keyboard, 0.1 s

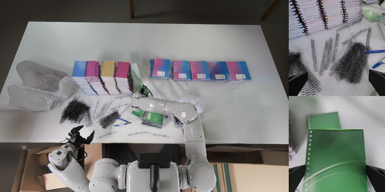R 1 1132 458, 12 87 48, 97 0 -24, 80. L -363 1072 205, 32 58 75, 92 0 -39, 90. Camera 1235, 1 92 39, 100 -2 0

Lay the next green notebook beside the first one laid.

R> d18 f4 w17 q2 x15
